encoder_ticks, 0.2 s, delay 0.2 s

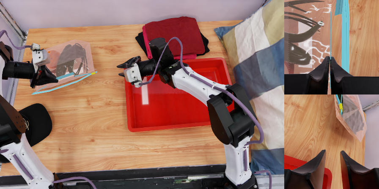R joints 29 124 90 4 -57 -72, 437 79 137, 0 96 -28, 70 20 68, 25. L joints 20 127 113 -88 54 99, 414 330 130, 17 -80 -57, -97 -25 7, 1. Camera 11 17 866, 40 -2 -92, -5 -100 0
2377,3464,3067,2093,1402,1229,25,2276,3493,3335,1050,2667,3179,1

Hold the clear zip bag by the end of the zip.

2377,3464,3067,2092,1401,1229,24,2276,3497,3333,1039,2663,3176,0
